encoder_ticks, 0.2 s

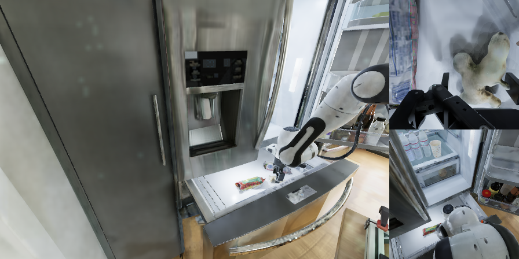R joints -38 36 4 -126 -16 166 -53, 466 -301 79, 4 -6 -100, -54 84 -8, 72. Camera 278 554 768, 65 -62 -43, -70 -72 -2
1617,2463,2095,612,1871,3942,1447,72

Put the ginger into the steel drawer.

1616,2454,2096,608,1871,3938,1446,87
